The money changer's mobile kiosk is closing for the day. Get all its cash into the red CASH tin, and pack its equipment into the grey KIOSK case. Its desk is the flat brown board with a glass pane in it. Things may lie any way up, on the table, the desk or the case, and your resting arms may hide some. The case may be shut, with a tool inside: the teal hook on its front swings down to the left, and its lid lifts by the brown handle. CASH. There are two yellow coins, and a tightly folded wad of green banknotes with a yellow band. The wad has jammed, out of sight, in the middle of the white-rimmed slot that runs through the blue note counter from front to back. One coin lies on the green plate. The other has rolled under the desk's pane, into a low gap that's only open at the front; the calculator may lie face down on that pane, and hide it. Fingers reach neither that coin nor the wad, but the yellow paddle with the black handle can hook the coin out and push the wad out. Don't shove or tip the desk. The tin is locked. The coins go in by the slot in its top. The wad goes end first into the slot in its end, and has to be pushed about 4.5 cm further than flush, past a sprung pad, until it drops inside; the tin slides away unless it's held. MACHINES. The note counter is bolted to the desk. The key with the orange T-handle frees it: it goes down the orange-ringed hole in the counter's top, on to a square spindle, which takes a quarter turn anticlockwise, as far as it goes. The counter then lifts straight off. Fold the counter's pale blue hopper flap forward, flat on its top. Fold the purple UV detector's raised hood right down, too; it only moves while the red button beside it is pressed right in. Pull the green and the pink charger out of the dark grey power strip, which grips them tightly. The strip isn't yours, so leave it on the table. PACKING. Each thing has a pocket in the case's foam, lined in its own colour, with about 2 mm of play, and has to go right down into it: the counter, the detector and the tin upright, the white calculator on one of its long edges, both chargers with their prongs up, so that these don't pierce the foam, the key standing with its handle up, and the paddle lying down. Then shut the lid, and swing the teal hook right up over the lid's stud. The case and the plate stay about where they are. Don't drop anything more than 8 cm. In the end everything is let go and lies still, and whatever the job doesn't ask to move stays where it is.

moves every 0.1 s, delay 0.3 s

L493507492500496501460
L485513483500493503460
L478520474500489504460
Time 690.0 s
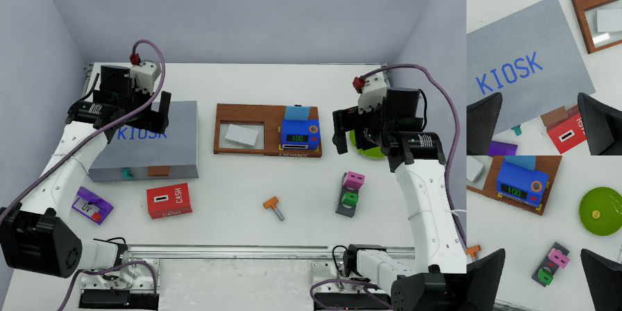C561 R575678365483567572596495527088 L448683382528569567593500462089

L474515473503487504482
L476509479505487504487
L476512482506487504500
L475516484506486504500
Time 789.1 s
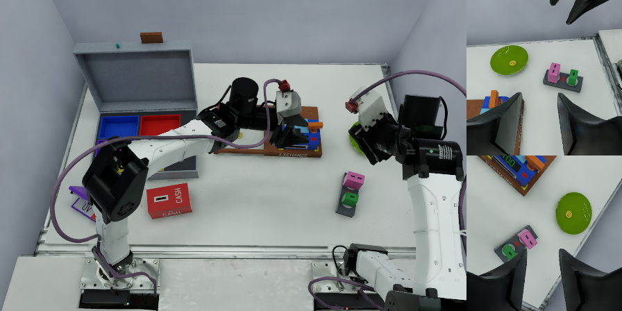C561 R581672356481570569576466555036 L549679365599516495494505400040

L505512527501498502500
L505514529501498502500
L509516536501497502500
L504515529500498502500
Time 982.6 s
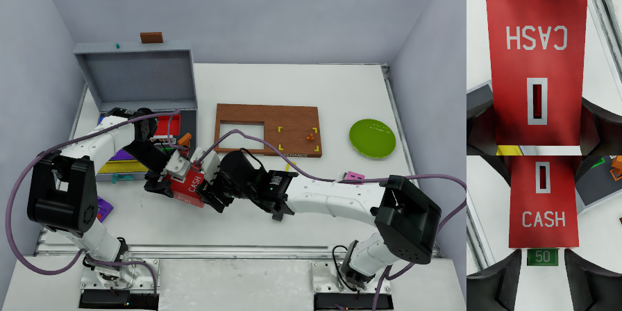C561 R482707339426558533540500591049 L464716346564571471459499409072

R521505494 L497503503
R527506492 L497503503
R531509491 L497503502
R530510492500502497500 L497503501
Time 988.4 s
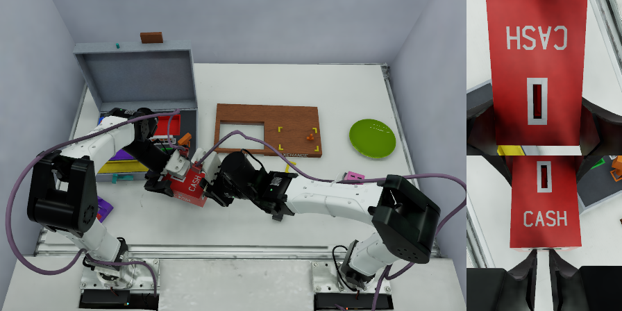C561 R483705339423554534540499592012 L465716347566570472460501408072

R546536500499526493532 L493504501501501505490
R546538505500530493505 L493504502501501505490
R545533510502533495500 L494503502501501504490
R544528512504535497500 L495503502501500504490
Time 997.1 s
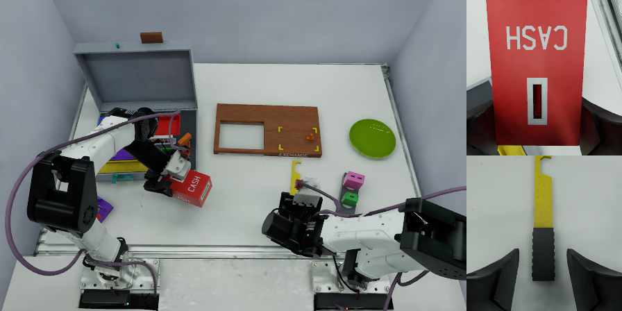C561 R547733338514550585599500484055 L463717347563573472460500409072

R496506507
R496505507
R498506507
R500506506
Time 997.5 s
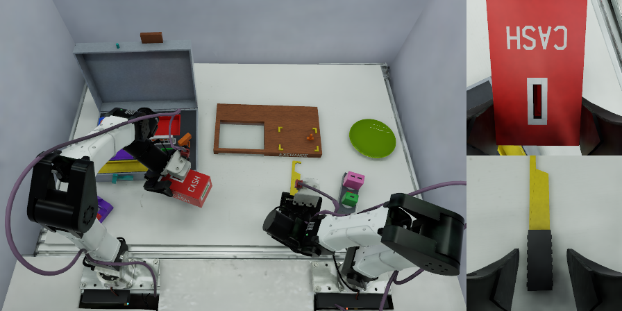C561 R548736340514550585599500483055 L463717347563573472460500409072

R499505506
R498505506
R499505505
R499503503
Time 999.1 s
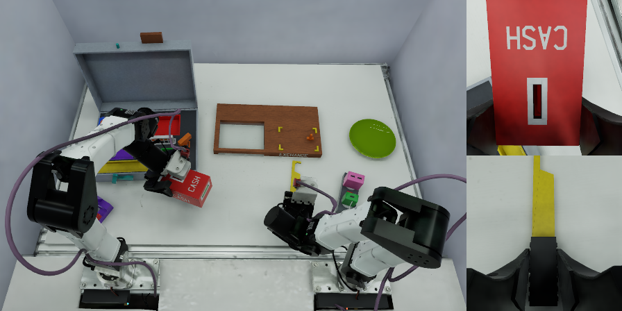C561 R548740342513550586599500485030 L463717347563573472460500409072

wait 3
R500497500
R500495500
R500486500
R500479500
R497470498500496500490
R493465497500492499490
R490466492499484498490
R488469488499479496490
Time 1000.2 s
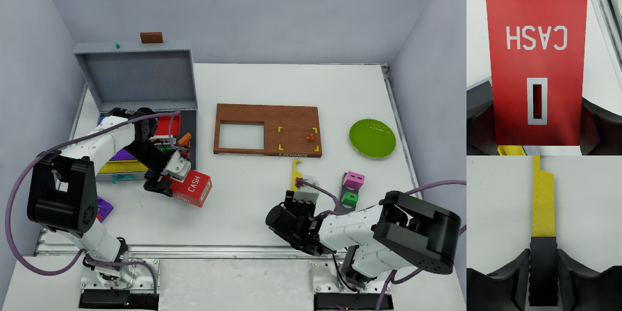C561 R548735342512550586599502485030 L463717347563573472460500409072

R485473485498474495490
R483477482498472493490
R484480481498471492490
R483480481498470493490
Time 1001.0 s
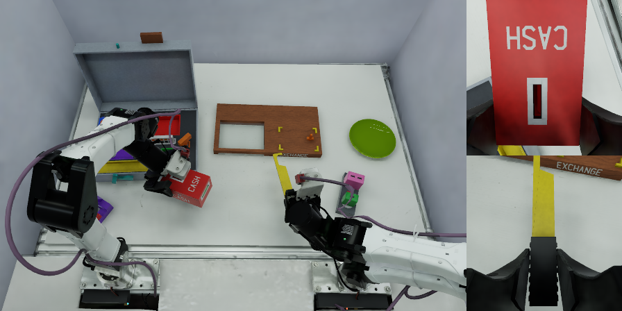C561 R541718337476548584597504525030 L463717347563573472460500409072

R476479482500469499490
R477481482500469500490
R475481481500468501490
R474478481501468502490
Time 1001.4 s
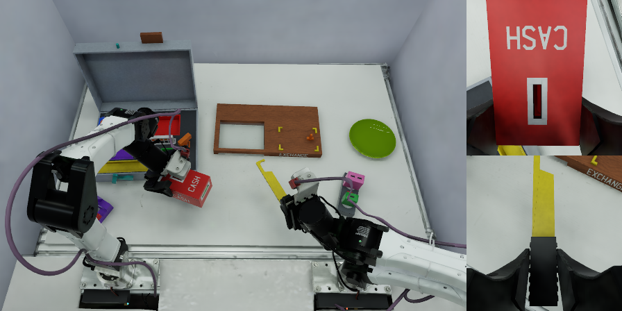C561 R536714332457551574587500550030 L463717347563573472460500409072

R472476480501467503490
R472475480501466504490
R472474480501467505490
R472475480502468505490
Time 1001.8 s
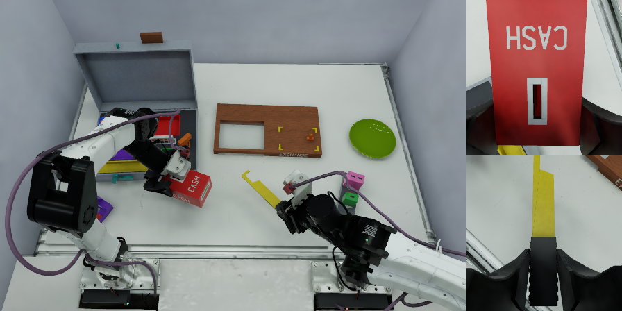C561 R532713328441554560571499571030 L463717347563573472460500409072

R471479483502473504490
R472481487502478504490
R477481493502485505490
R477479497503490507490
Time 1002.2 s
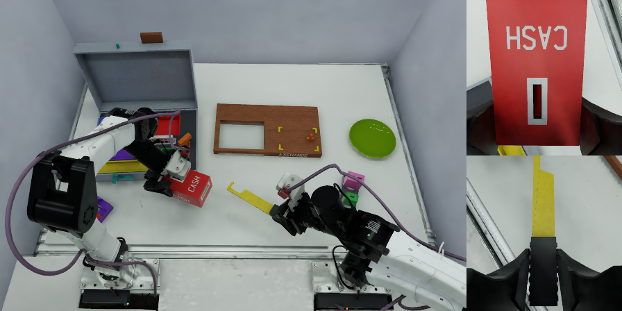C561 R527710324428554542551500586030 L463717347563573472460500409072

R477476501504494509490
R476475503504496509490
R477476504504496509490
R477475504504496509490
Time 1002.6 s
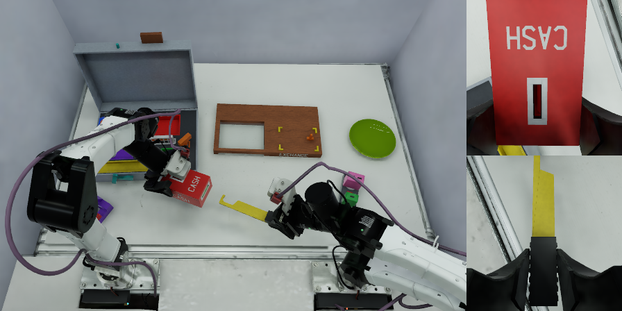C561 R525712322426558535543501590030 L463717347563573472460500409072

R477475504505497509490
R477475504504497509490
R479475503504498509490
R482475504504499509490
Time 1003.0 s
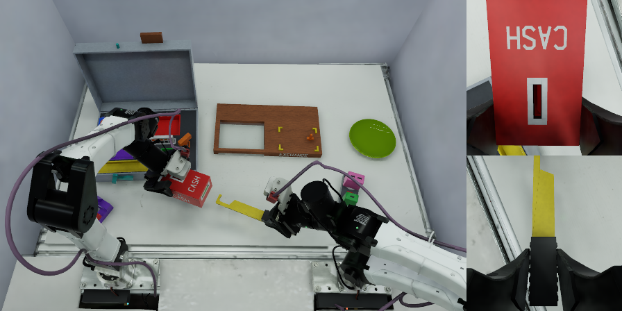C561 R522712323425558534542501591030 L463717347563573472460500409072

R484475503504499509490
R485475503504499508490
R485476503503499508490
R485476502503499508490
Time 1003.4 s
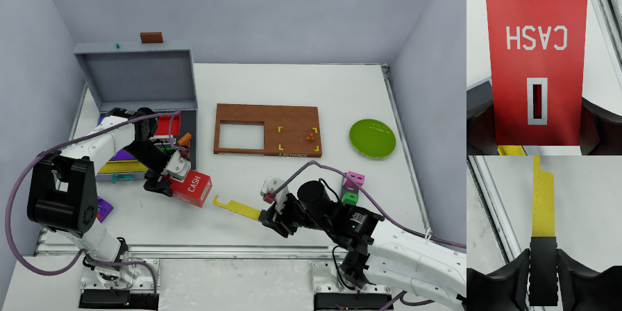C561 R521712323425557533540501591030 L463717347563573472460500409072

R487479502503499508490
R492487501501499505490
R497495500
R499498500
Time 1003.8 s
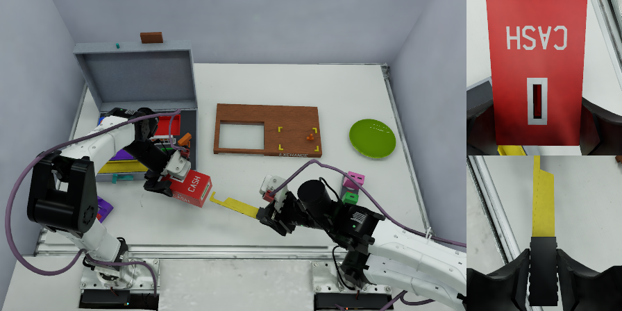C561 R518707323422552534540500592030 L463717347563573472460500409072

hold
hold
hold
hold
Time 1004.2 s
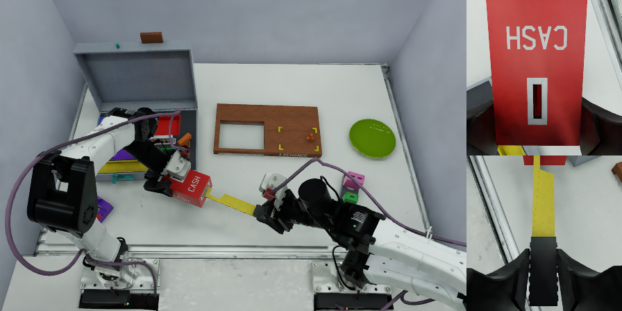C561 R517705324421550535540500592030 L463717347563573472460500409072

hold
hold
hold
hold
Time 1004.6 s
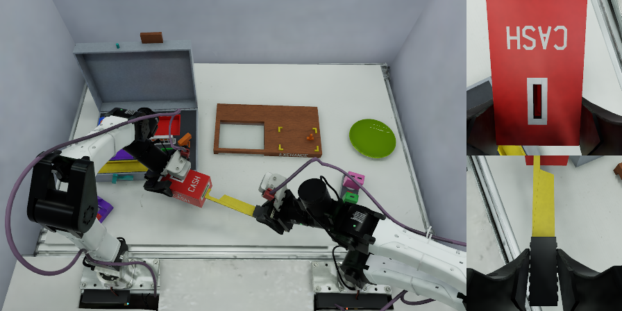C561 R517705323420550534539501592030 L463717347563573472460500409072

R501503501500500501490
R502505503500500502490
R502505503
R502506501
R502508498
R503509498
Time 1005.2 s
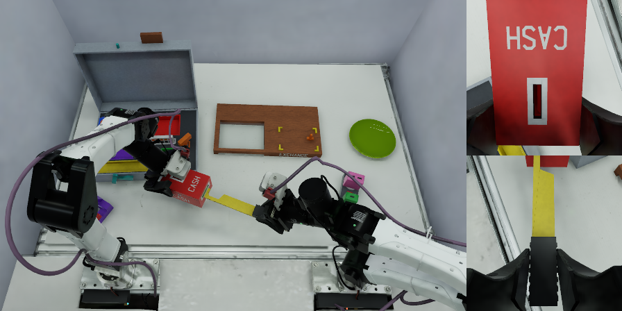C561 R517704324420549534540502592030 L463717347563573472460500409072

R503510498
R503510498
R503509498
R502504499
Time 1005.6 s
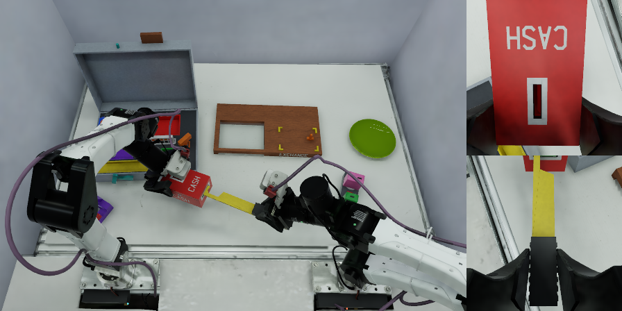C561 R516704324419548533539502592030 L463717347563573472460500409072

hold
hold
hold
hold
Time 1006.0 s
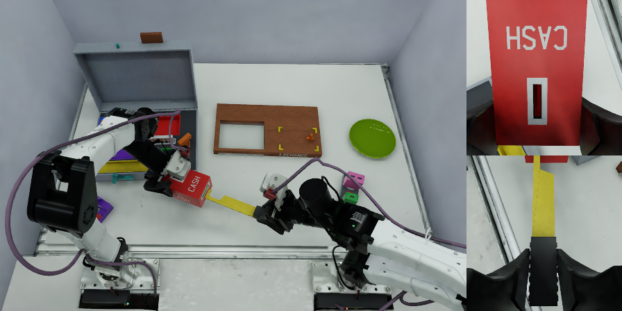C561 R517707324420550533539502592030 L463717347563573472460500409072

hold
hold
hold
hold
R500500501
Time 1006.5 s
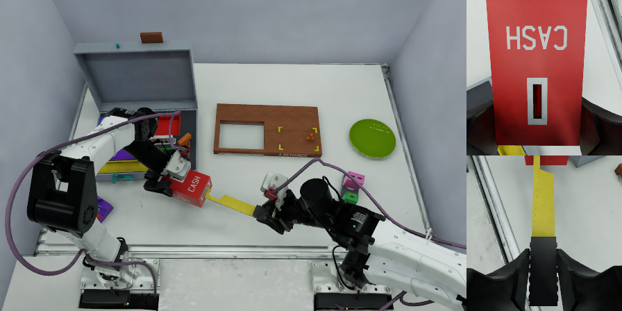C561 R517706324419549533539502592030 L463717347563573472460500409072

R500500502499500499490
hold
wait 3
R499498500
R499498500
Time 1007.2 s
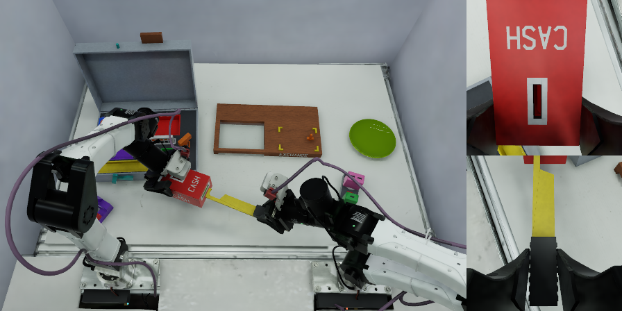C561 R517707324420549533539502592030 L463717347563573472460500409072

R499497500
R499496500
R500497500
hold
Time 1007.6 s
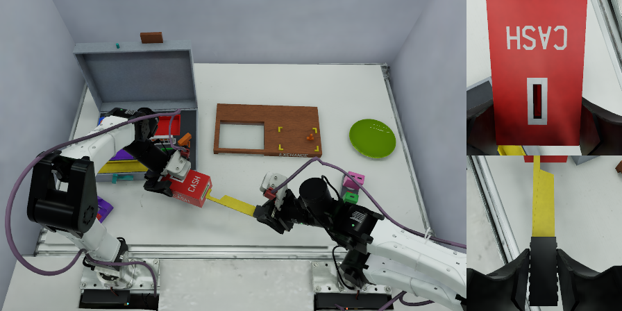C561 R517707324420550533539502592030 L463717347563573472460500409072

R501502499
R501502499
hold
hold
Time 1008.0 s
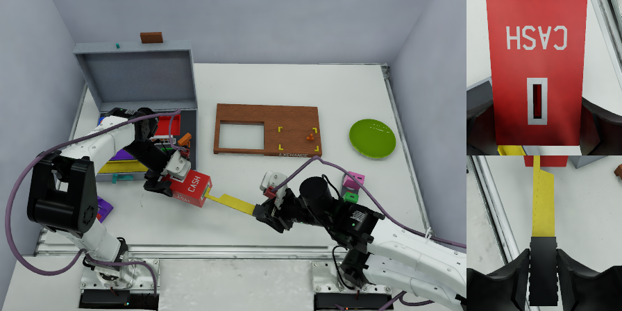C561 R517706324419549533539502592030 L463717347563573472460500409072

R501502500
R500502500
hold
hold
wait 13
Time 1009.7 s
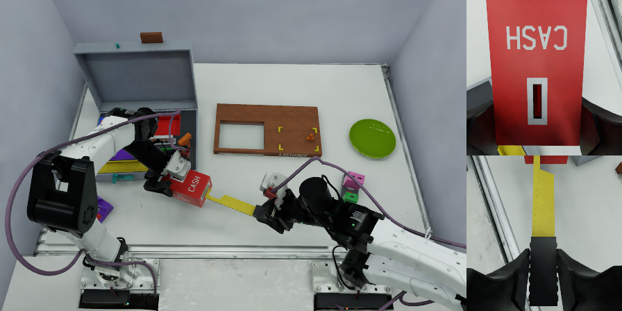C561 R517707324420550533539502592030 L463717347563573472460500409072

L502500499500502500490
L505500497500503500490
L505500496500503500490
L507500496500504500490
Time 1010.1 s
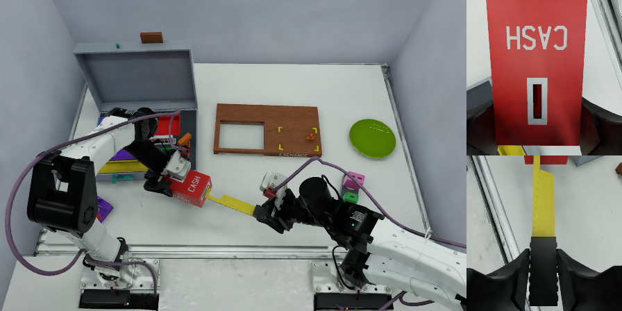C561 R517707324420550533539502592030 L463717347563573472460500409072

L507500495500504500490
L506500496500504500490
L506500496500503499490
L504500497
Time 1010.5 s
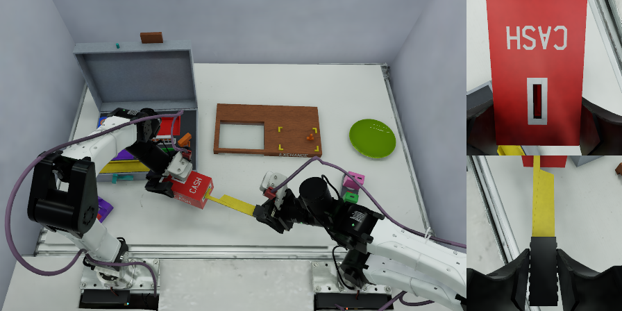C561 R517707324420550533539502592030 L465717346562573470457500410072

L504500497
L504500497
L504500497
L504500497
L503500497
L502500497
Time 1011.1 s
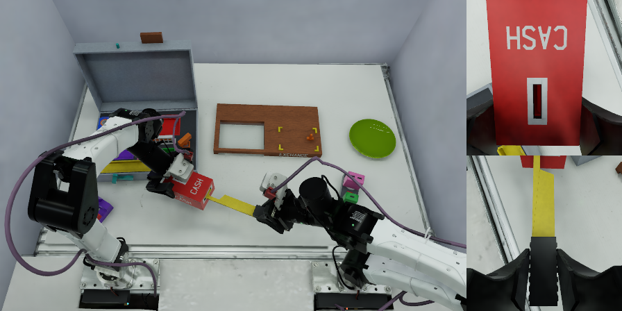C561 R517707324420550533539502592030 L465717346561573470456500410072

L502500497
L501500498
L501500498
L501499498
L501499498
L501499498
L501499498
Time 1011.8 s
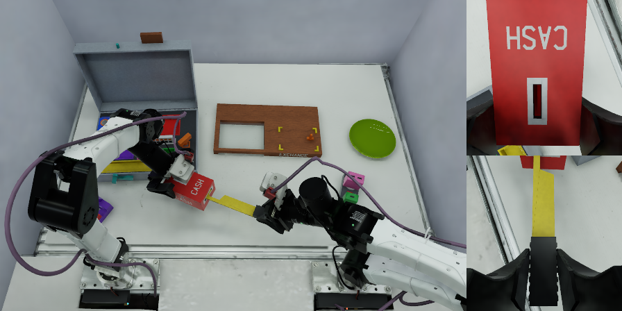C561 R517707324420550532539502592030 L466717346561573470455501411072

L501499498
L501499498
L501499498
R498499500501501500490 L501499498
R495500499 L501499498
R493500499501503500490 L501499498
R490501499501504500490
R489501499501505500490
R488501501500505500490 L500501502
R487500504499505500490 L499501503
R486500506498504499490 L499501503
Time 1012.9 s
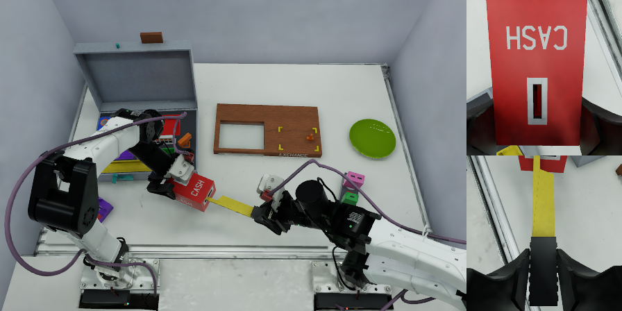C561 R515707323420550535540500592030 L466716344562572468454500411072

R489499505498503499490 L499501503
R490498504 L499501503
R491497503 L499501503
R489495504 L498501502
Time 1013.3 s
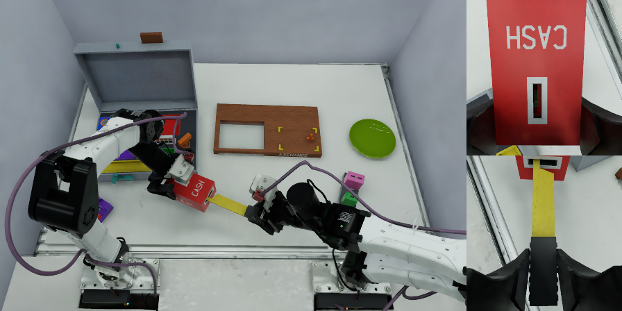C561 R511708325422551536542500591030 L466716344562572468454500411072

R489495503 L499501502
R489494504
R488493504500501501490
R489493503
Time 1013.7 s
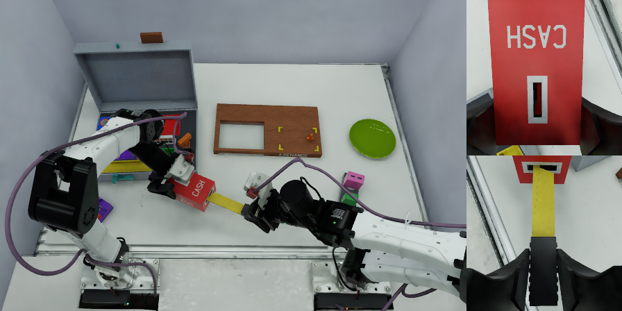C561 R509709326423552536543500590030 L466717345561573469454500411072

R492493502
R495494500
R498496498
R499496498
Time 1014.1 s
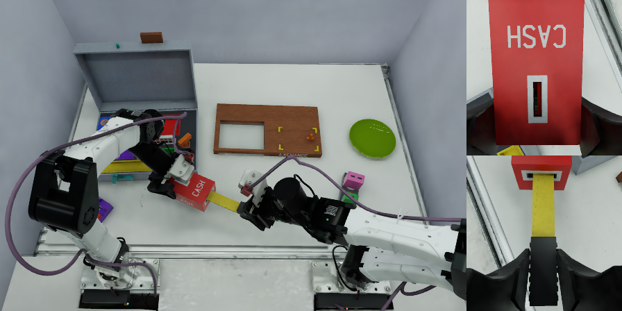C561 R506709327423552537543499590030 L466717345562572469454500411072

R499496498
R499496498
R499496498
R499496499
R499497499
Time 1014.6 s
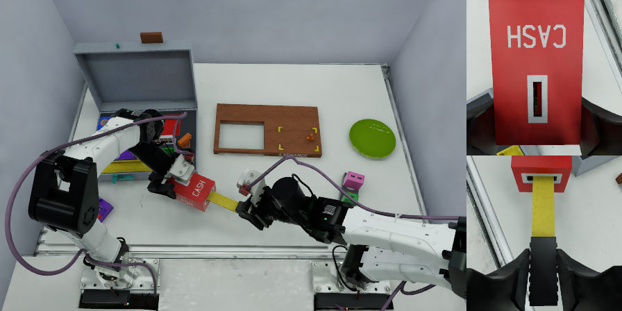C561 R506709327423552537543499590030 L466717345562572469455500411072

R499498499
R499498499 L498501501
R499498499 L498501501
R499498500 L498501501
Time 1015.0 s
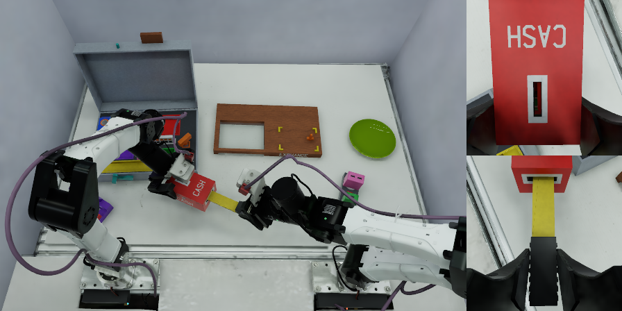C561 R506708327424553537544500590030 L467716345562572469455500411072

R499498500 L498500501
L498500501
L498501500
L498500500
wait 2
R502497499
R504496498499500499490
R508494496
R511493495
R517495492
R521496491
R525501489500499501490
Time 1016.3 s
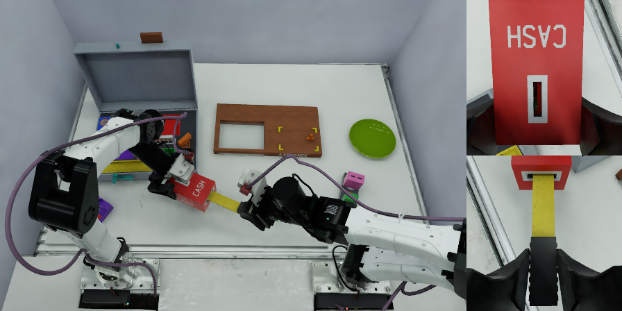C561 R508707326425554537544500590030 L467716344562571468455500411072

R530509487 L499501502
R523516489 L499501502
R522518491498499497490 L499501502
R520519492498500496490 L499501502
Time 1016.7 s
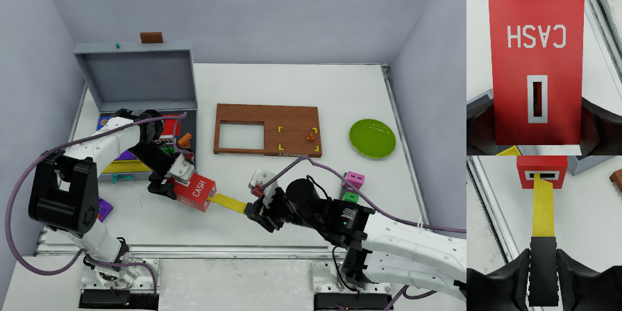C561 R513702323422549537543500590030 L467716344562571468455499411072

R521519492498500496490 L499501502
R520520492498500495490
R519523493497500493490
R518529494496500491490 L502499501
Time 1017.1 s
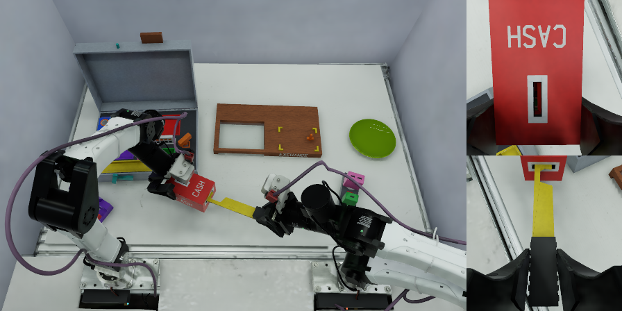C561 R518700321420546538543501590030 L466717344561572468455499411072

R519531494495500490490 L502499501
R519529494496500490490
R518527494496500491490
R516527494496499491490
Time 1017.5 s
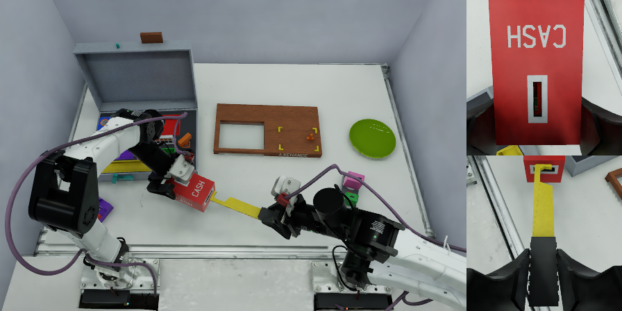C561 R521699319419544538543501590030 L466717345561573469455500411072

R513527495496499491490
R511528497496500491490
R509527497497500491490
R508525498497500492490
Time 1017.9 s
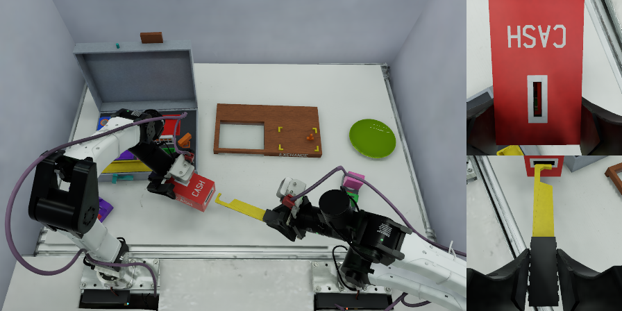C561 R523699318419544538543502590030 L466717345561573469455500411072

R508525498497500492490
R508522499498500493490
R505514499499500495490
R502506500
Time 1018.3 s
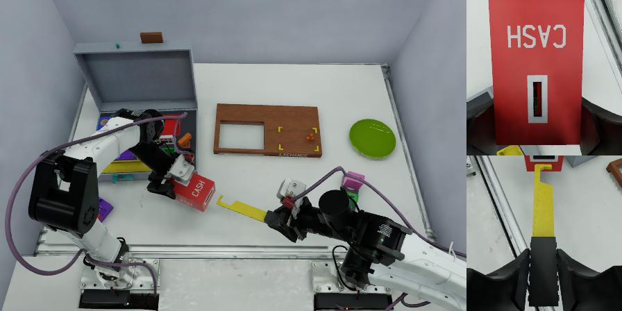C561 R524702318420547537543502590030 L466717345561573469455500411072

hold
hold
hold
hold
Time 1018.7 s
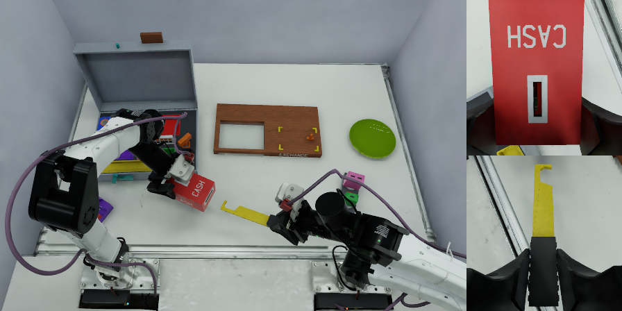C561 R525705317422551537543501590030 L466717345561573469455500411072

hold
hold
hold
hold
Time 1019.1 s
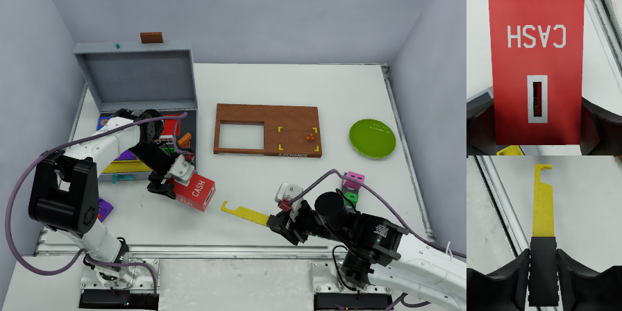C561 R525706317422552536543501590030 L466717345561572469455500411072

L499489500
L498478500
L493466495500497501490
L487457488500495501490
L486467485499495502490
R487504507500497502490 L479478497498491503490
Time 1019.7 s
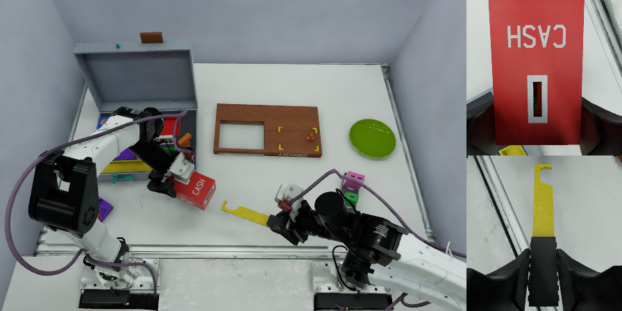C561 R525706317423552537543501590030 L467713346562572470455502411072

R474509513501494504490 L474490511497489503490
R475509512501494504490 L477498513497490503490
R469509513502492506490 L477502522498491503490
R463502514504491510490 L480507526498493504490
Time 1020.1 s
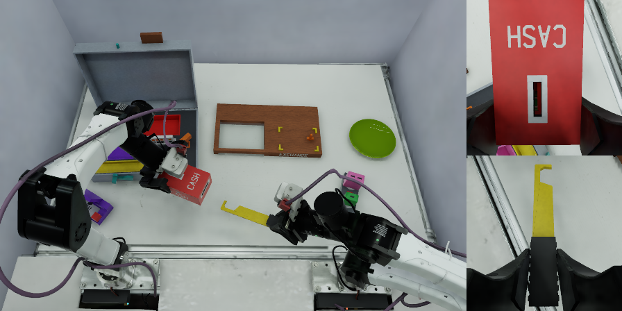C561 R524707319423552536543501590030 L462704346564573476461505408072

R456502518505489512490 L477509535498492504490
R454507519504489511490 L474510541500491504490
R453505520505488512490 L473510542501491505490
R452498520506488514490 L474510542502492505490
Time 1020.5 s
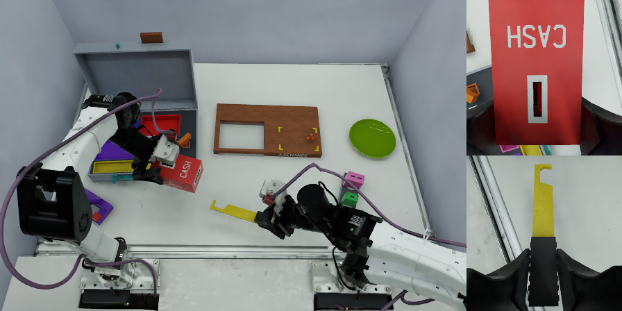C561 R515714323421553531538502593030 L457704354566573483471504404072

R450493522507488515490 L473510543502492505490
R447487524508488517490 L472511544502491506490
R445484525508488517490 L471511544502490506490
R446486525508488517490 L471512544502490506490
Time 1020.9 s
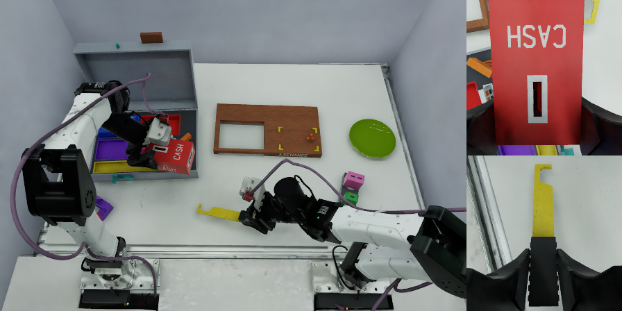C561 R506725328419555522530505595030 L451705366568573490480504402072

R448489524507488515490 L472513544501490507490
R450491523507488514490 L472514545501490507490
R452493522506488513490 L475517546501492507490
R453494521506487513490 L477519546501493506490
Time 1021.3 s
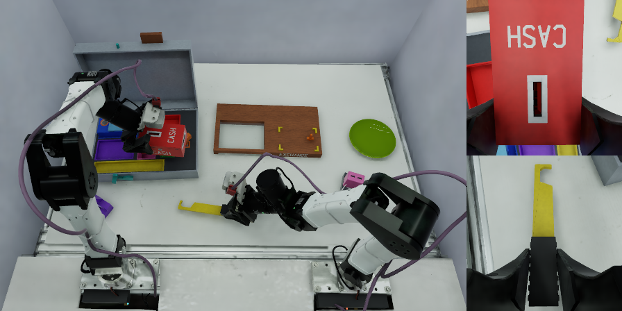C561 R492729335413547517521505598030 L445706379568573498490507401072

R455496520505487512490 L478520545500493506490
R463499516504489511490 L480521542500494506490
R471500511503491509490 L482520537500495506490
R479499507503492508490 L484518531500495506490
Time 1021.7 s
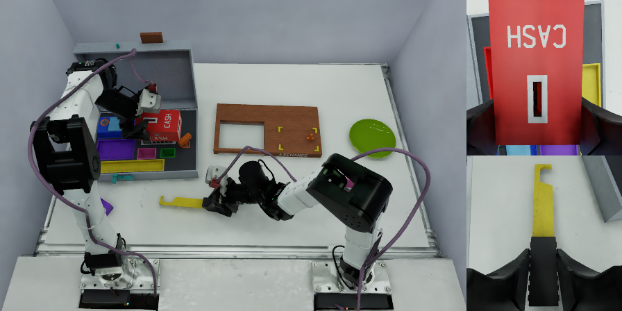C561 R478733342409541510512503599030 L441710393568574503496508400072

R483498506503493507490 L485516525500496506490
R487493505503494506490 L486512517500497506490
R491495504502496505490 L487513512500497506490
R495497502502497504490 L487515509500497506490
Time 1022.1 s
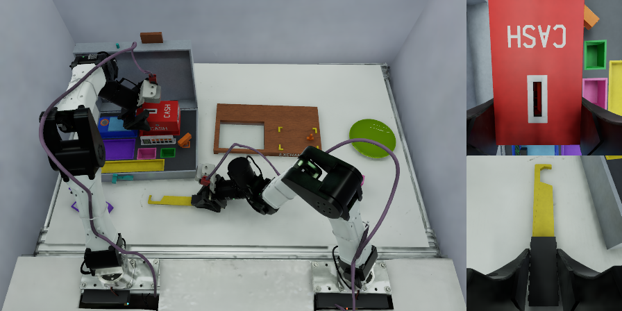C561 R472737345407537505506503600030 L440714403567574505499507400072

R496500502501497504490 L487517508500497506490
R497501501501497503490 L487519508500498506490
R498502501500498502490 L488521507500498506490
R499503500 L488522505499498506490
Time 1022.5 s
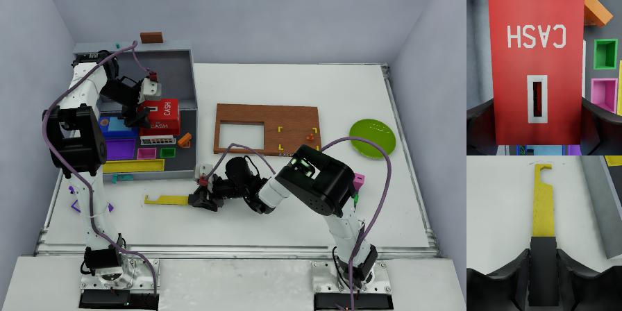C561 R470738346406534504505501600030 L439715405567574506500507400072

R499504500 L488522503499498506490
R500503500 L489520502498498505490
R500503500 L489518500498498505490
R501503499 L489516501498498505490
